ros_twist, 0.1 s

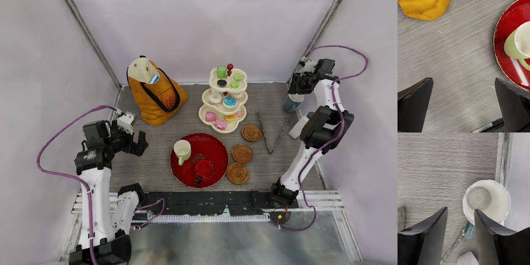R 524 -475 165, 71 4 -71, 5 -100 -1, 36. L 216 288 220, 72 -32 -61, -42 -91 -1, 86. Camera -116 16 854, 50 2 -87, -1 -100 -2

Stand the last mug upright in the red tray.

right_twist: {linear: {x: 0.014, y: -0.001, z: -0.088}, angular: {x: 0.01, y: 0.03, z: 0.00}}
right_gripper: {position: 0.036}
left_twist: {linear: {x: 0.000, y: 0.000, z: 0.000}, angular: {x: 0.00, y: 0.00, z: 0.00}}
left_gripper: {position: 0.086}
